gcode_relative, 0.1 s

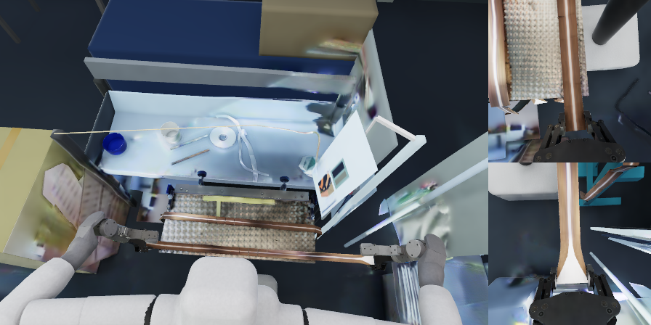R 245 -537 38, 1 29 -96, 100 1 1, 47. L 241 365 31, 0 -39 -92, -100 0 0, 31. Camera 36 -34 1229, 46 3 -89, 7 -100 1

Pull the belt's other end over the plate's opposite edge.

T1 G91 G1 X0.0 Y0.0 Z0.0 A0.0 B0.0 C0.0 S36.0
T2 G91 G1 X0.0 Y0.0 Z0.0 A0.0 B0.0 C0.0 S20.5
